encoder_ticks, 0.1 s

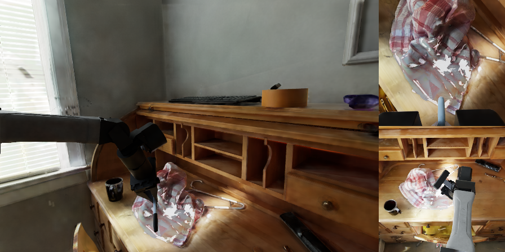R joints -11 121 112 -54 -23 -63, 497 -66 153, 48 31 -82, 78 -58 24, 9. Camera 256 -534 467, 63 76 -18, 77 -64 -3
1922,3427,3317,1438,1784,1332,9

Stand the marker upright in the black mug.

1944,3345,3263,1521,1736,1428,0
